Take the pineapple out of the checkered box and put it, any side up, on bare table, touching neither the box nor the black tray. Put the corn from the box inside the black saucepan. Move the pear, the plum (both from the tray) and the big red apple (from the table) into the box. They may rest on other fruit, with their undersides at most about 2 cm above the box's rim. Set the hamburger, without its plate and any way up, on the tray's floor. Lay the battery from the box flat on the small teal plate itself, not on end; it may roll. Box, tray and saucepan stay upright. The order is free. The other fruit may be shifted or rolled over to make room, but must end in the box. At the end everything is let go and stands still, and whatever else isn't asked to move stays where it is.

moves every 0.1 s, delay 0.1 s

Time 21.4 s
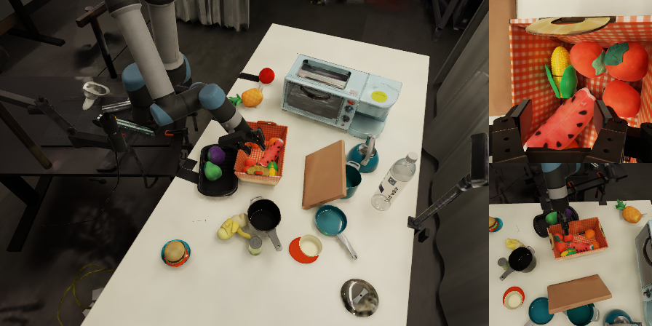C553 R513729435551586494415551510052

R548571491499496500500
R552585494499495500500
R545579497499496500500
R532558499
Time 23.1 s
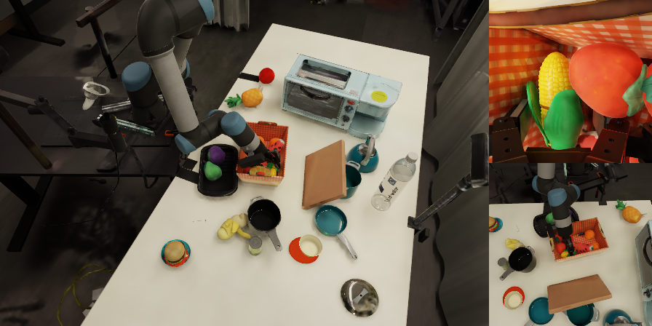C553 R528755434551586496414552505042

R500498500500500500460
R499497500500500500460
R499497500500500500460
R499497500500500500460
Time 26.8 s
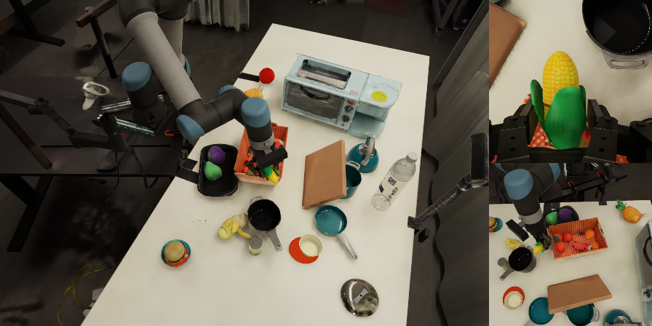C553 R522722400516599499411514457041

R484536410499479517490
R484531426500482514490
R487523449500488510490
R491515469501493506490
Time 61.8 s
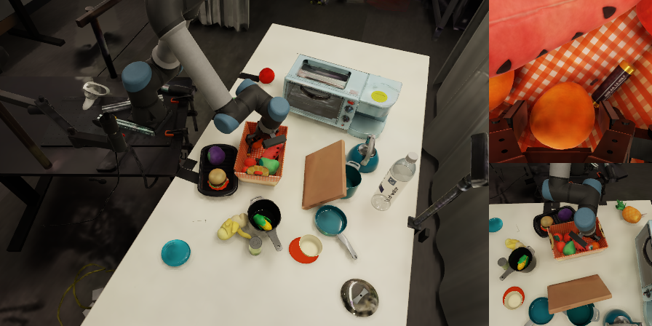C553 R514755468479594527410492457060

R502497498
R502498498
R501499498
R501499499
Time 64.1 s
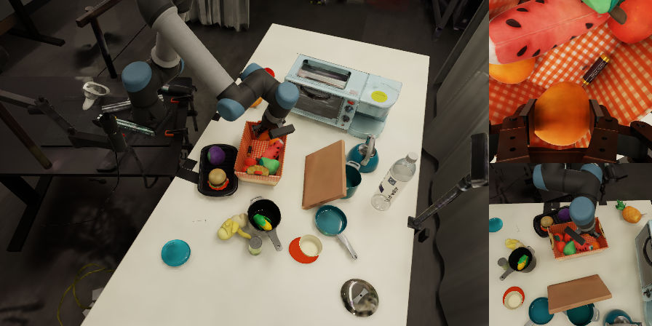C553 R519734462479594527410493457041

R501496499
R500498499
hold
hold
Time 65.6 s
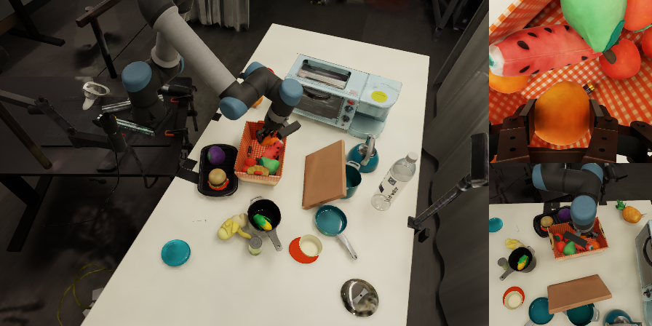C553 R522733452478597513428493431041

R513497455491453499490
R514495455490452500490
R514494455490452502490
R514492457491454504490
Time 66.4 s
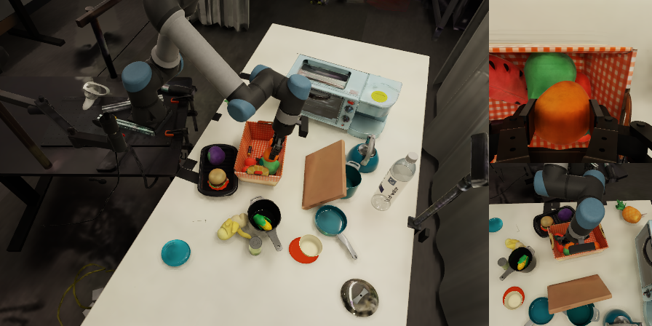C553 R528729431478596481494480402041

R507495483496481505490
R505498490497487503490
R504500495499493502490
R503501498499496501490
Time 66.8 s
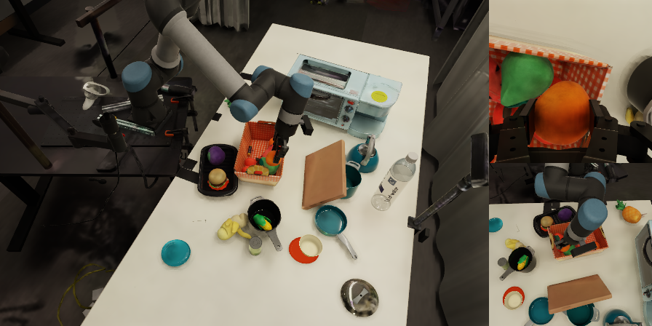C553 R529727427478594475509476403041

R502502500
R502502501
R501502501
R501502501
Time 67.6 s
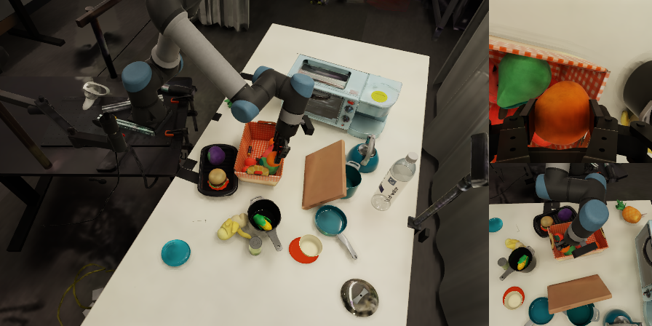C553 R530728427478594474511476404041

hold
R498507498502499499490
R494524495504494496490
R490540492506490494490
R488544492506489493490
R489536494505491495490
R491524496503494497490
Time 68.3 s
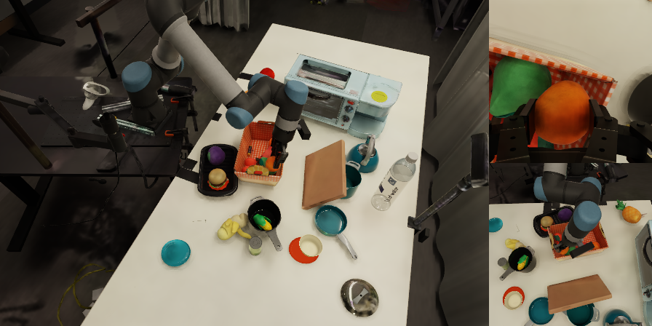C553 R528736425485596476517479404041

R494514498502497498490
R496508499
R497505500
R497504500
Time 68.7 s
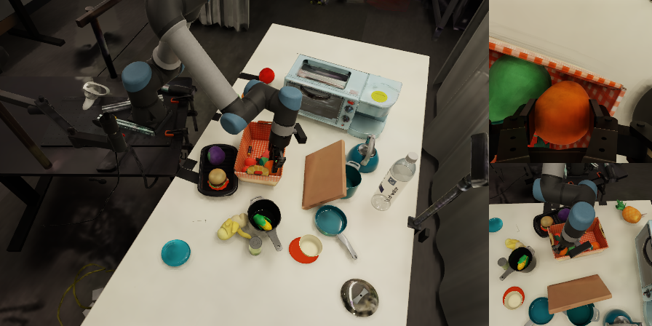C553 R528739425487596477520480404041

R497503500
R498502500
hold
hold
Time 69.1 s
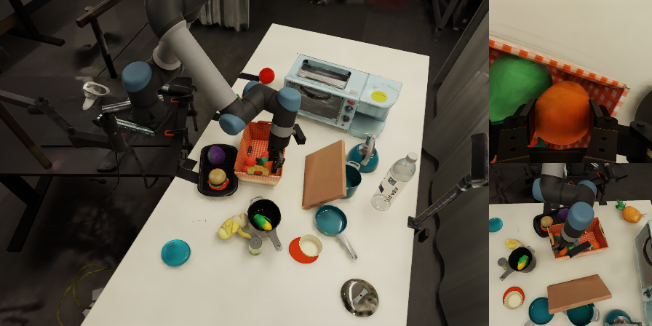C553 R527740425487597478520480404041

hold
hold
R500499501500500500518
R500499501500500500518
R500499501500500500518
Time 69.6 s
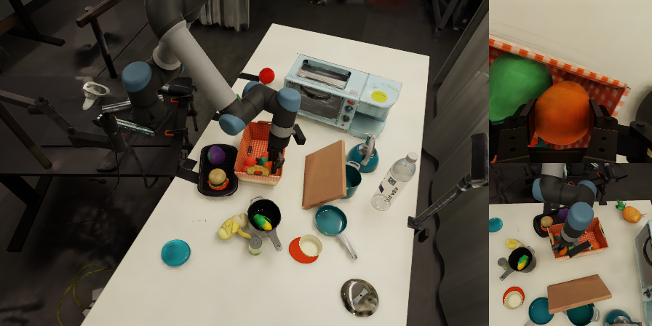C553 R527740425487597478520481404041

R500499500500500500518
R503480505500499500516
R506461509
R509442513
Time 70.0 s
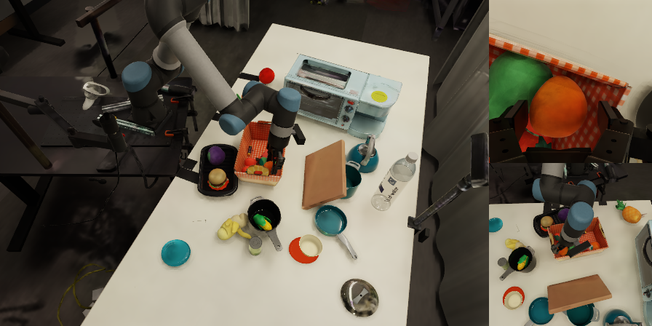C553 R527738425486597478520481404058

R511429516
R510441512
R507456509
R505473505
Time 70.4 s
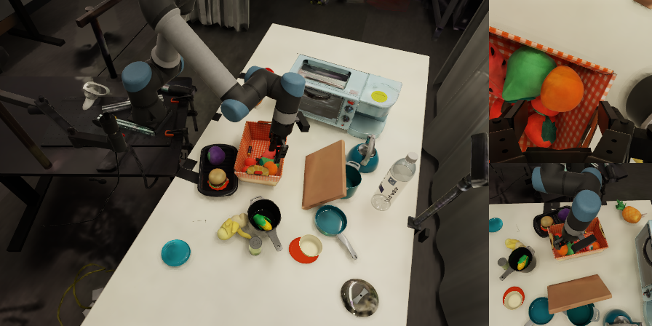C553 R529724429486597478520481404059

R504484502
R503490501
R503493500
R502495500
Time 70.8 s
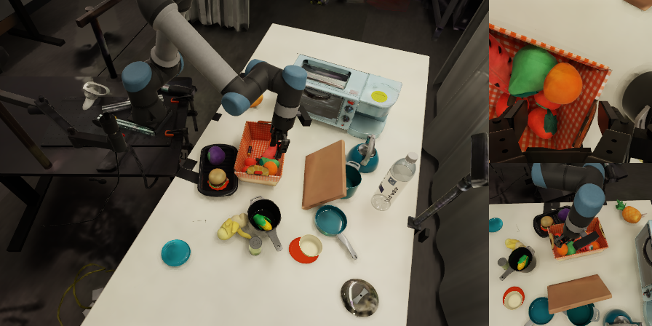C553 R529721429486597478520481404059

R502497499
hold
hold
hold
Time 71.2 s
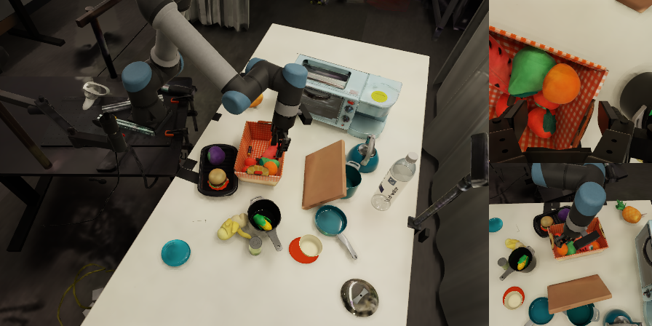C553 R530720429487597478520481404059

hold
hold
hold
hold
R499502500
R499502500
R499502501
R499502501
R499502501
R499502501
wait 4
R496504509502503500500
R485515531506510499500
R469529560512520499500
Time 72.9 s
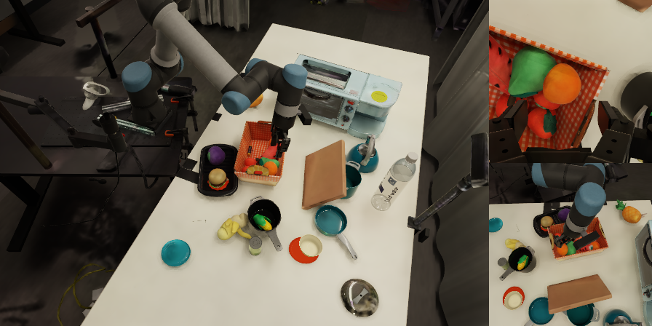C553 R529721430486597479519481404059

R455539587516528499500
R448541599518532500500
R452535589516529501500
R465523565511521501500
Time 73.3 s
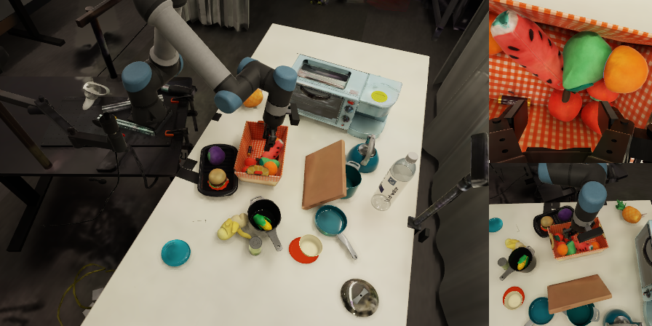C553 R518731450484599495497494400059

R478512540507513501500
R489505522504507500500
R495501511502503500500
R499499506
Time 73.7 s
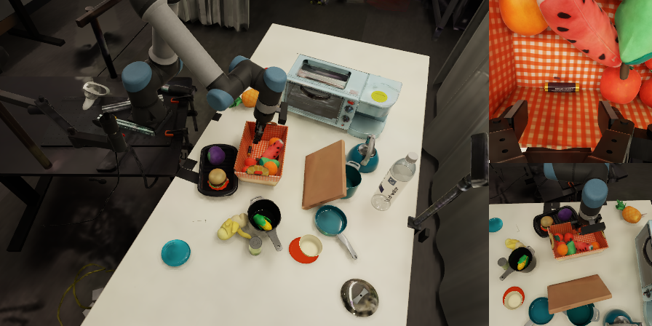C553 R513735459482598502486500401059

R500498503
R501498502
R501498501
hold
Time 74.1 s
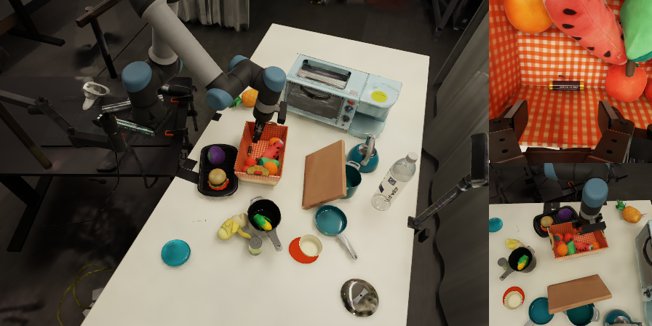C553 R513734460483598503485500401059

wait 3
R499515498
R494547497
R488578499
R484586500
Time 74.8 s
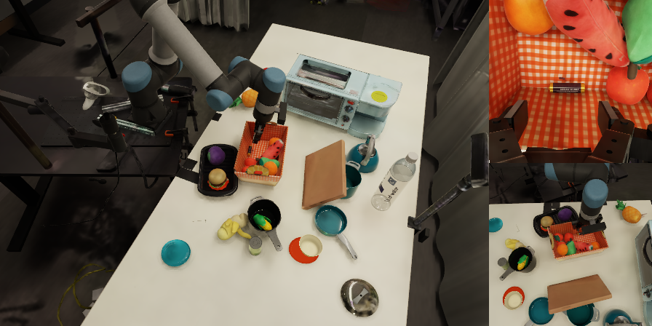C553 R512740460483599503486500401059

R485570501
R488547501
R492527500
R495515499
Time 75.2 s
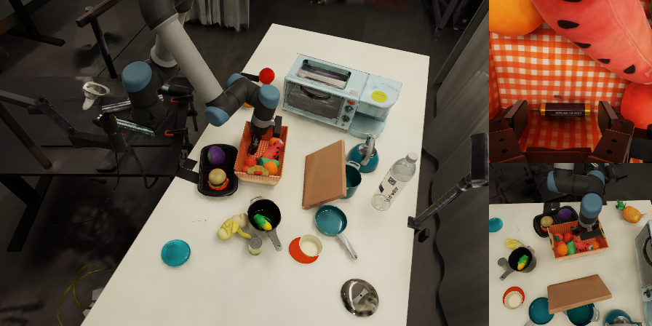C553 R509755460483599503486500401059

R496508499
R497505499
R498502499
hold
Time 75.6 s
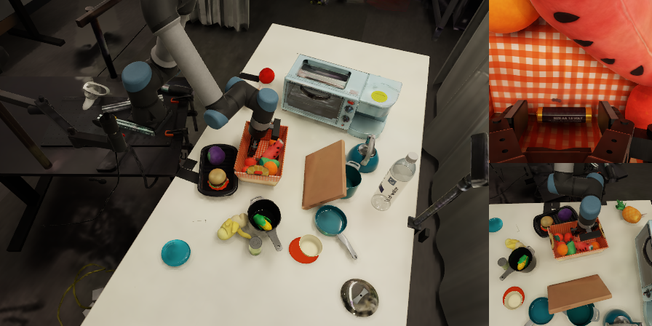C553 R509758460483598503486500401059

hold
R501498500
R501498500
R501498500
R502498500
R502498500
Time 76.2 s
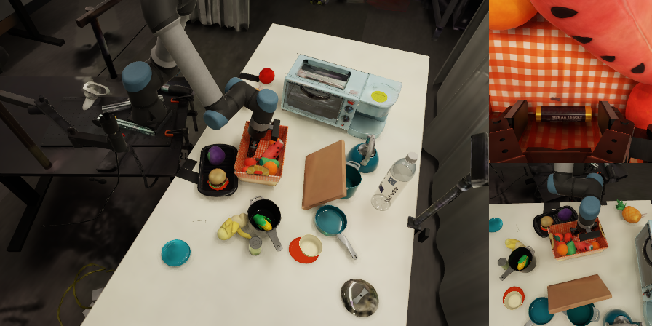C553 R508758460482598503485500401059

R502498499
R502498500
R502498500
hold
hold
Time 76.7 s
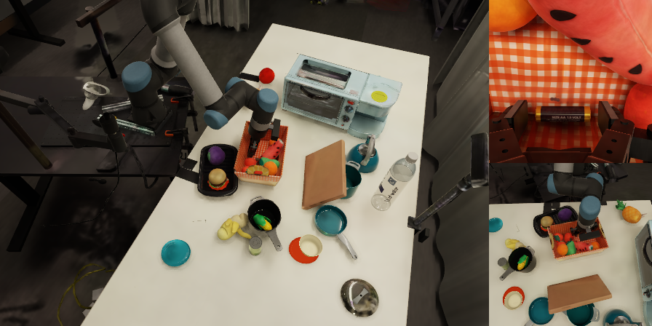C553 R509757460483598503485500401059

hold
hold
hold
R499500500500500500460
R499500500500500500460
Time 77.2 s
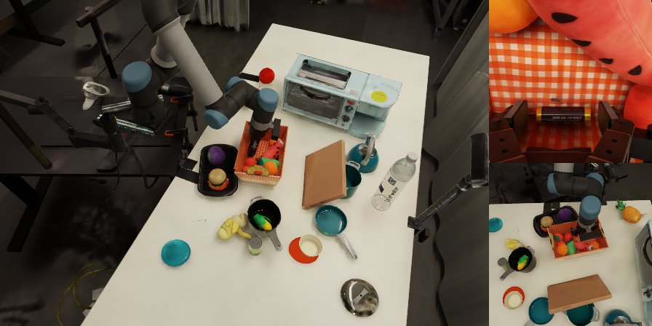C553 R509757460483598503486500401059

R500499500500500500460
hold
R500499500500500500460
R500498500500500500460
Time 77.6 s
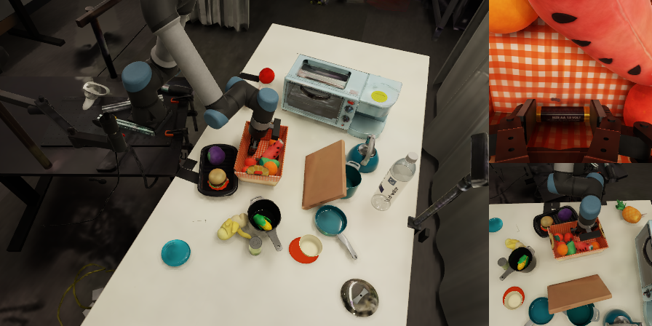C553 R509757460483598503485500401044

R503480499500500500460
R506461498500500500460
R503445491499503499490
R500433484497507498490
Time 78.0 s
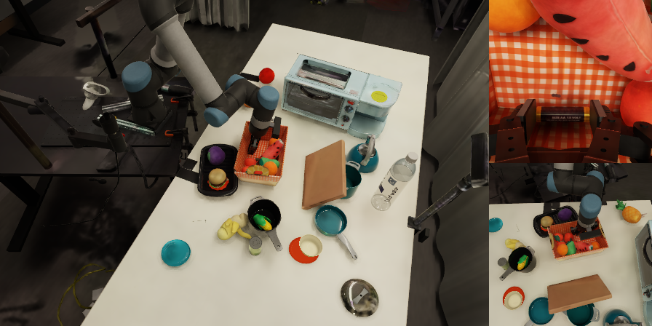C553 R509751460483598503485500401044

R492431474495513496490
R484431464492518495490
R478433457491521494490
R474435453490523493490
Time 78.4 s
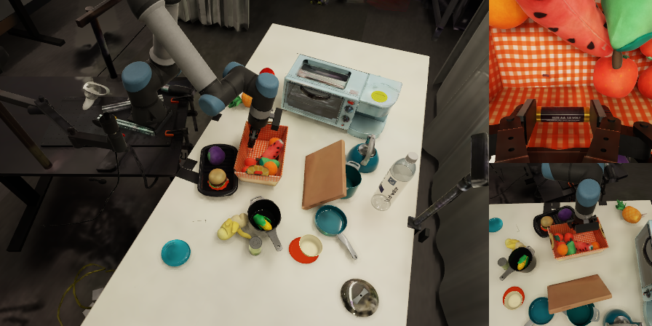C553 R508735453486599500475497403044

R471436451490525493490
R470436450490525493490
R475452462492519495490
R482468474494513497490
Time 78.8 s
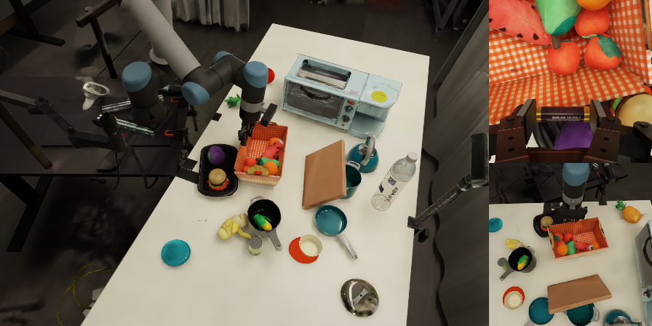C553 R501720442492599494456491411044

R489481484496508498490
R494491491498504499490
R497496495
R498498497
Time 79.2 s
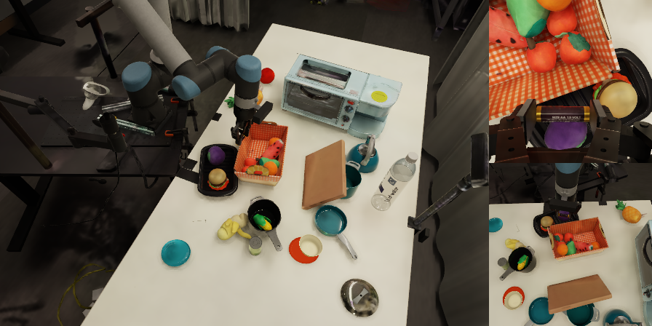C553 R499715439493599492450489414044

R499500498
hold
hold
hold
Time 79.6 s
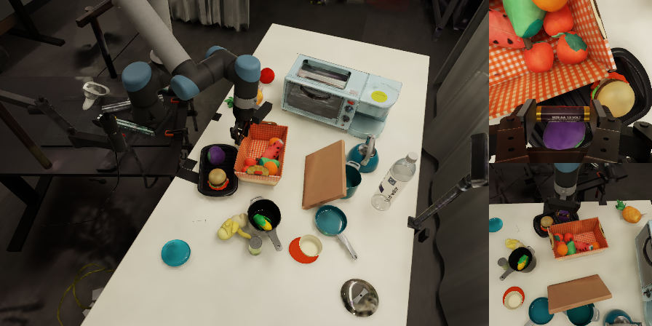C553 R498715438493599492450489414044

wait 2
R500502496500501500490
R499507482498506498490
R497514462496512497490
R492523438492520494490
R484532414489528492490
R472540394487536490490
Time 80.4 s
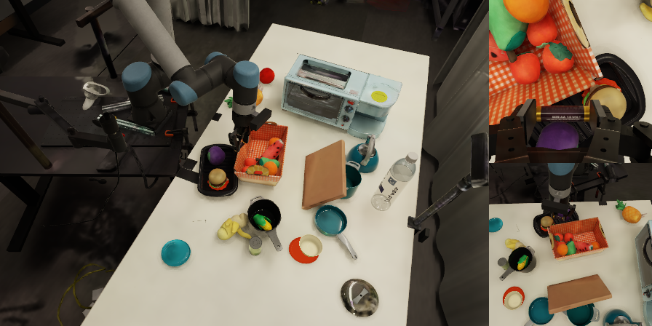C553 R498718428495599488440488421044

R458546379484542488490
R463537404488534491490
R450540400486536490490
R438541398485539489490
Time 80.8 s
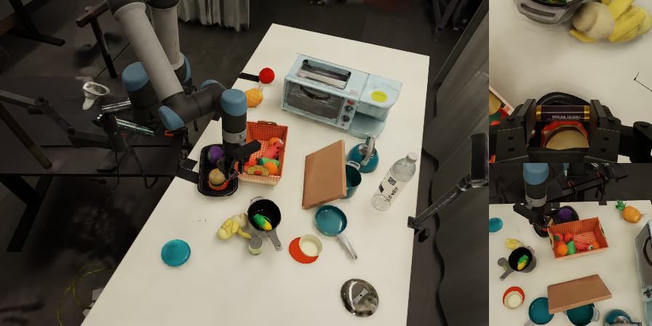C553 R490728401499597477418486445044

R447533420488531492490
R434536416486535491490
R423537417485536490490
R411539417484539489490
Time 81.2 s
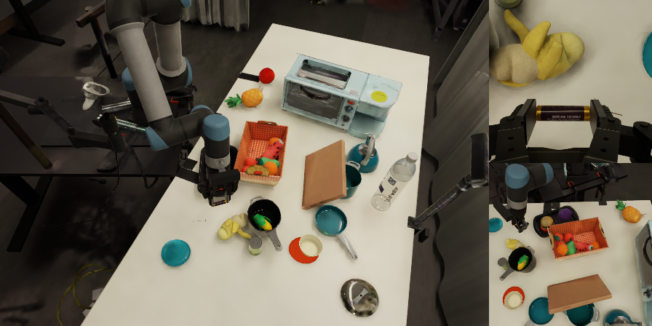C553 R476736379498594466405489473044

R427531437487531491490
R425529444487530492490
R429526454488527493490
R434523461489525494490
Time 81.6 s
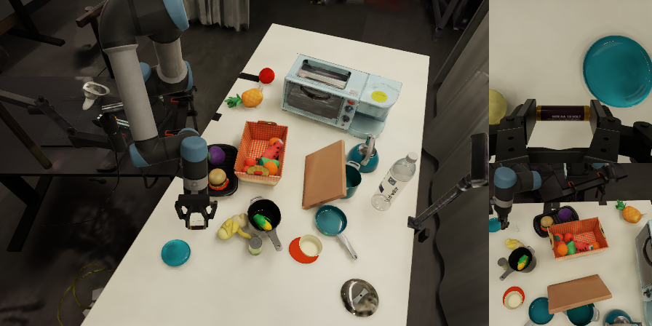C553 R458743362495590456400495501044

R446519471492520495490
R462514482495513497490
R477509490497508498490
R488506496499504499490
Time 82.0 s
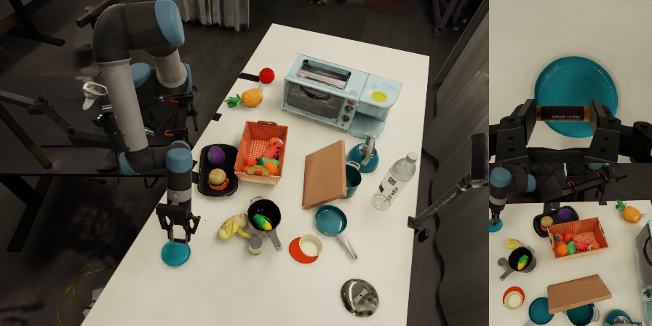C553 R446747355491587451401499516044

R494504499
R497503501
R498503502
R499502502
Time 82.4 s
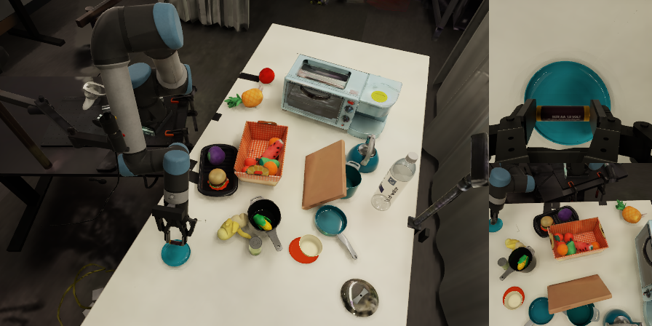C553 R444747355491587451402500518044

R500502502
hold
hold
hold
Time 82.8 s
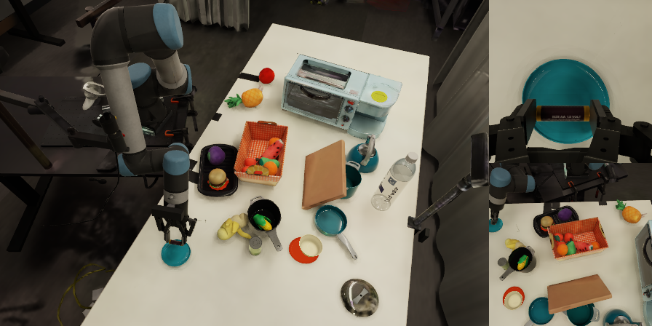C553 R444748355491587451402500518044

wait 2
R499509494
R497528483
R496537478
R496533479
R497523484
R498513490
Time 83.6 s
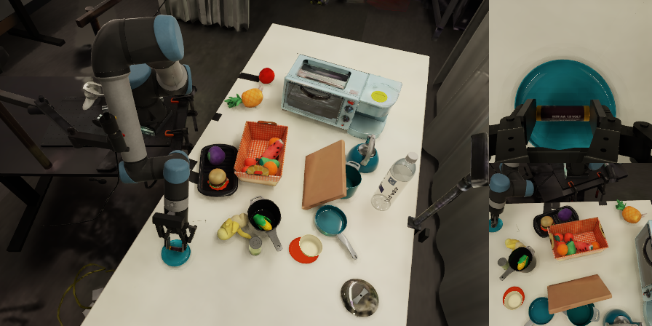C553 R443756351491587451402500518044

R499506494
R499502496
R499502498
R499501498
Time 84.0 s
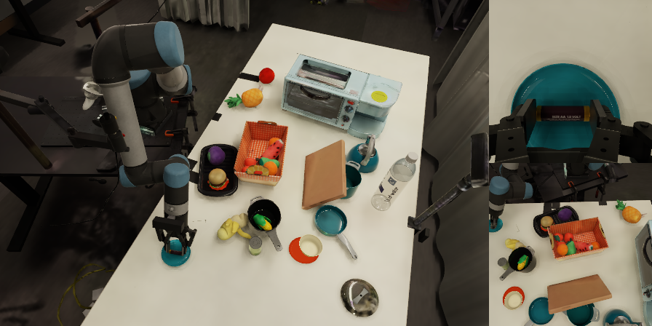C553 R443757350491587451402500518044

R499501499
hold
R499501499500500500516
R499501499500500500516
R499501499500500500516
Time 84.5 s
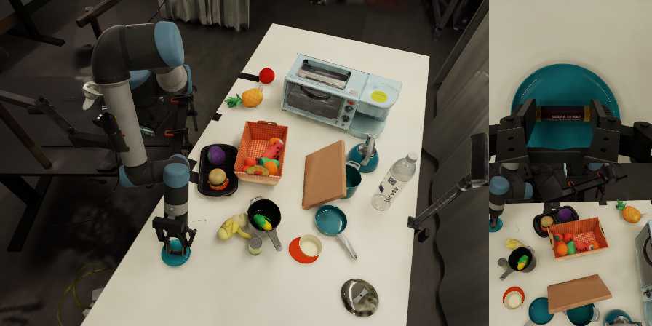C553 R443757350491587451402500518044

R500501499500500500516
R501484509500500500514
R503466518
R505449528500500500523
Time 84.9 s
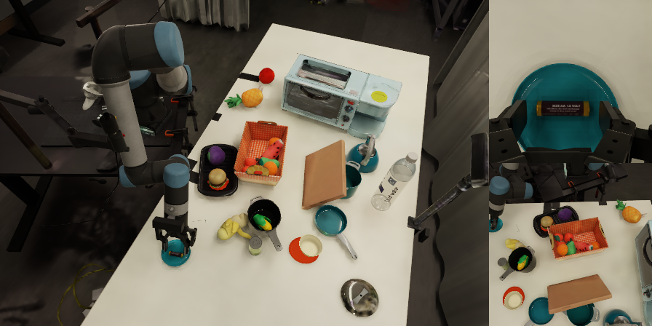C553 R443756351491587451402500518060

R507437534500500500523
R506448528500500500523
R505463521500500500523
R503478512500500500511
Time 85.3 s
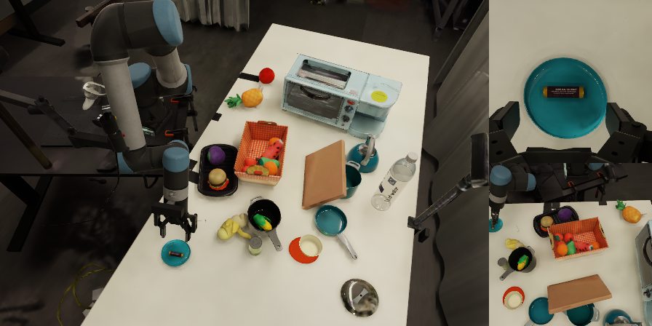C553 R444743358491587451402500518083

R502488507
R501493503
R501495502
R501497501
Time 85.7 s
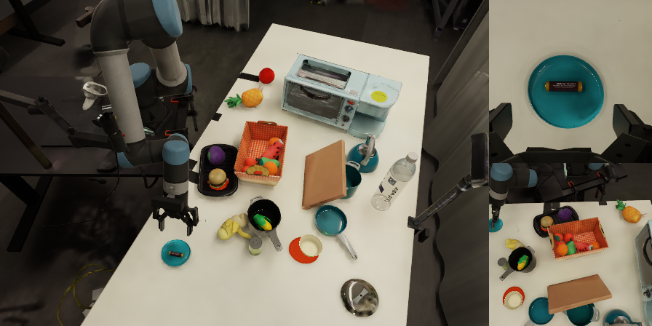C553 R445741359491587451402500518083

R501498500
hold
hold
hold
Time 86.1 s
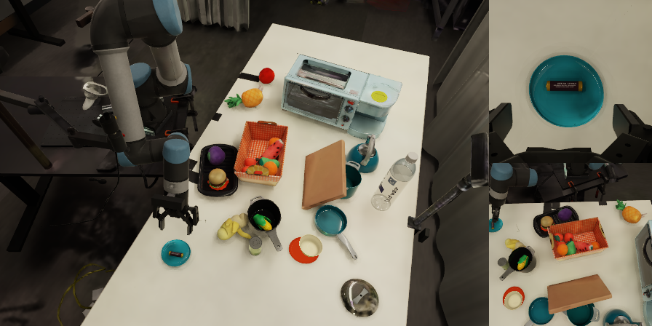C553 R445740360491587451402500518083

hold
R504500505501498500500
R517498522504494500500
R535495548509488500500
R553493580515481501500
R565491613521475501500
R554493597518479501500
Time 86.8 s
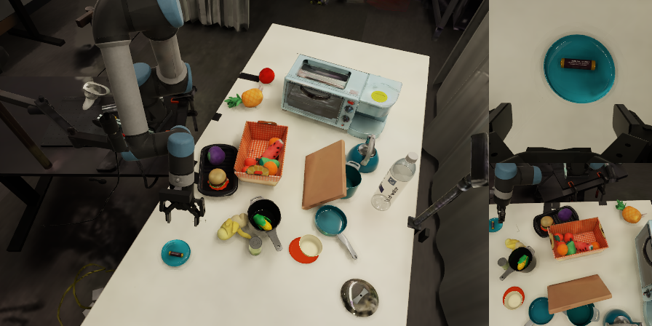C553 R454739372495590458400498507083

R554493619520475502500
R549493638522473502500
R537495613518478502500
R531496630520475503500
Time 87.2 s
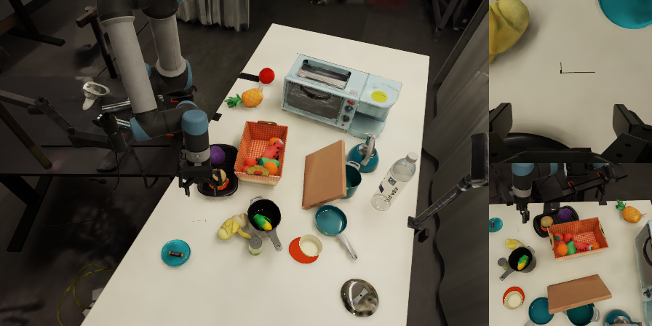C553 R465737397500596471401497489083

R522497637521475503500
R515499609517480503500
R508499611517480503500
R502500600516482503500
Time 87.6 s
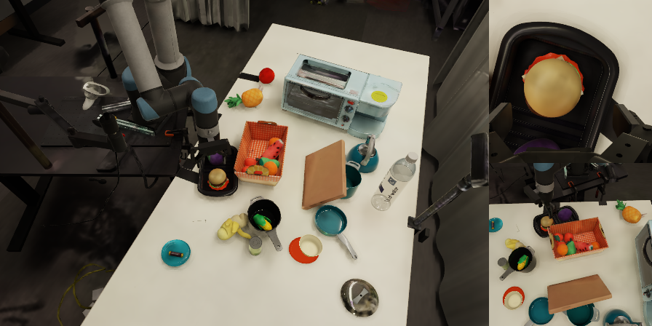C553 R472736430502599489405498468083

R499501583513485502500
R498501560509490502500
R498501537506494501500
R499501520503497501500
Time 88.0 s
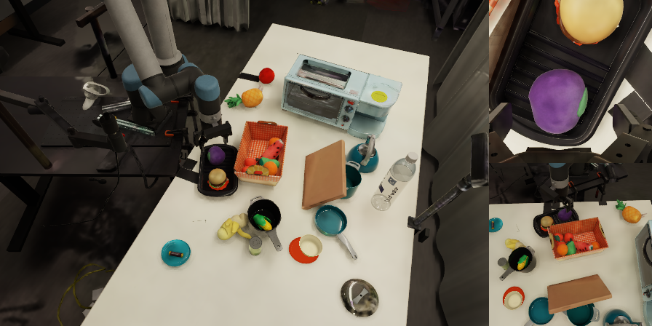C553 R472736448500600498410500457083

R500501510
R500501505
R500501503
R500501502
